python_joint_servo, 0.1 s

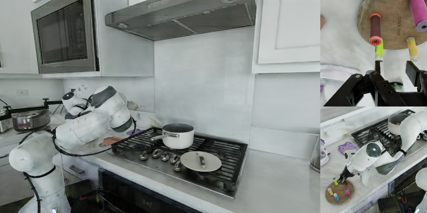R joints -37 66 105 -147 -101 126 62, 497 -227 111, 57 -30 -77, 45 89 -1, 42. Camera -811 -56 465, 82 -54 -17, -55 -84 -1
arm.servo_j([-0.641, 1.149, 1.828, -2.571, -1.759, 2.198, 1.075])
arm.gripper.move(0.042)

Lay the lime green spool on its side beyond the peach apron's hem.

arm.servo_j([-0.663, 1.192, 1.801, -2.548, -1.717, 2.238, 0.921])
